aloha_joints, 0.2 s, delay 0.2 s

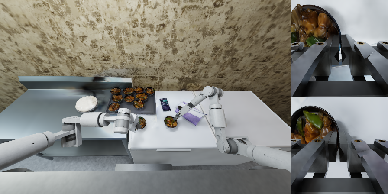R joints 122 -86 -69 -85 22 113 -27, 544 -264 61, 4 34 -94, 57 -78 -26, 4. L joints 42 95 -22 -92 -30 98 18, 459 55 61, 23 -10 -97, -89 38 -26, 3. Torso joints 38. Base. Camera 110 -2 783, 68 -1 -73, -1 -100 1
[0.733, 1.655, -0.385, -1.599, -0.524, 1.702, 0.319, 0.04, 2.125, -1.508, -1.203, -1.482, 0.386, 1.971, -0.470, 0.05, 0.038, 0.000, 0.000, 0.000]

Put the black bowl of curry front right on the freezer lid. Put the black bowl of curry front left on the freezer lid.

[0.734, 1.655, -0.384, -1.598, -0.521, 1.698, 0.319, 0.22, 2.124, -1.508, -1.201, -1.477, 0.387, 1.966, -0.474, 0.23, 0.038, 0.000, 0.000, 0.000]
